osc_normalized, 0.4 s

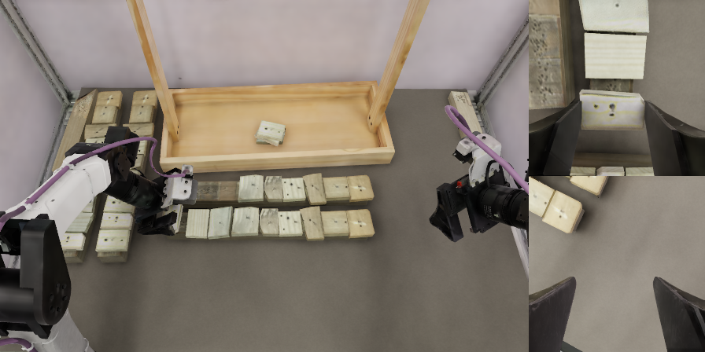R 312 -332 197, 60 35 -72, 51 -86 0, 80. L 345 211 80, 1 -61 -79, -100 -1 0, 65. Camera -20 6 875, 51 1 -86, 1 -100 -1

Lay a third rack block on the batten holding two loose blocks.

[0.000, 0.000, 0.000, 0.000, 0.000, 0.000, -0.82, 0.005, -0.004, -0.061, 0.000, 0.004, 0.004, 0.46]
